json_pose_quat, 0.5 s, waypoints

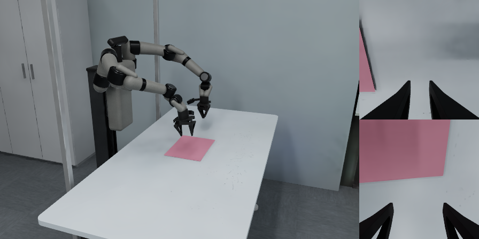R 476 -166 140, 17 0 -98, 98 -2 17, 58. L 462 219 112, 0 1 -100, 1 100 1, 22. Camera 996 -1719 819, -32 88 -34, 94 34 0
{"right": {"position": [0.476, -0.166, 0.140], "rotation": [0.062, 0.711, 0.698, 0.061], "gripper": 0.058}, "left": {"position": [0.462, 0.219, 0.112], "rotation": [0.001, 0.003, 1.000, 0.005], "gripper": 0.022}}

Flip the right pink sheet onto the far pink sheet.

{"done": true}
